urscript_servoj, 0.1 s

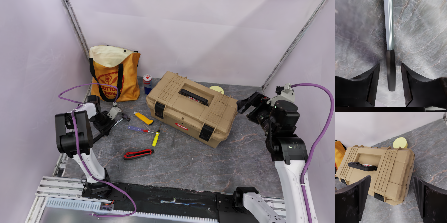R joints 5 54 70 -35 4 26, 304 -268 361, 94 4 -33, -10 -91 -39, 82. L joints 18 104 60 -39 13 56, 305 390 19, 19 -17 -97, -64 -77 1, 40. Camera -144 30 953, 55 3 -84, 9 -100 3
servoj([0.0874, 0.9491, 1.2264, -0.6171, 0.0693, 0.4484]) # right
rq_move(0) # right
servoj([0.3080, 1.8121, 1.0553, -0.6840, 0.2282, 0.9737]) # left
rq_move(130) # left

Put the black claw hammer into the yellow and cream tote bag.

servoj([0.2265, 1.8769, 1.1744, -0.7606, 0.1721, 0.8901]) # left
rq_move(129) # left
